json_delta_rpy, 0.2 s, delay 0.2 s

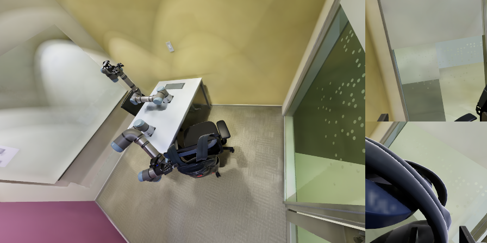R 736 -519 264, 79 61 0, 48 -62 62, 43. L -92 104 684, 99 9 -14, 7 -98 -16, 87. Camera 1160 -546 978, -56 37 -74, 82 39 -42

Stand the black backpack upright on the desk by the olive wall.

{"right": {"position": {"x": 0.1, "y": -0.4, "z": -0.2}, "grip": 0.50}}
